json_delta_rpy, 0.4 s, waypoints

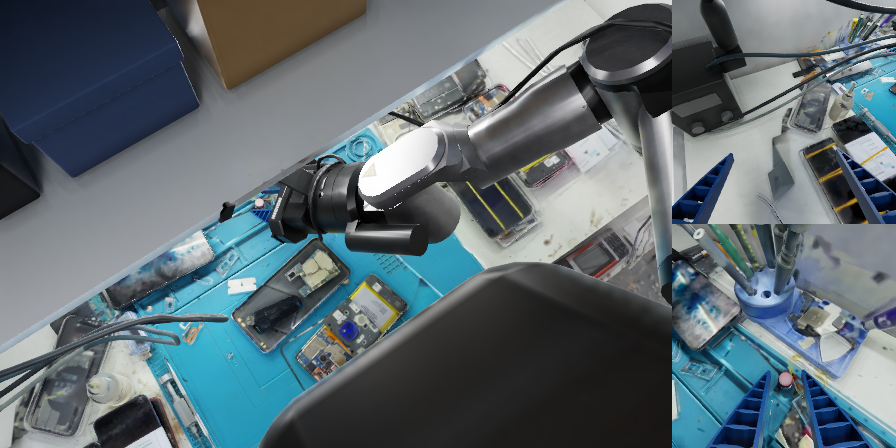R 447 -76 14, 59 45 -67, 62 -79 1, 31. L 249 409 155, 76 -33 -56, -40 -91 -1, 101. Camera 138 0 793, 27 -18 -95, -56 -83 0

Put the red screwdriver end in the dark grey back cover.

{"right": {"position": {"x": -0.9, "y": 1.4, "z": -2.9}, "rotation": {"roll": 0.3, "pitch": 0.3, "yaw": 0.0}, "grip": 0.03}}
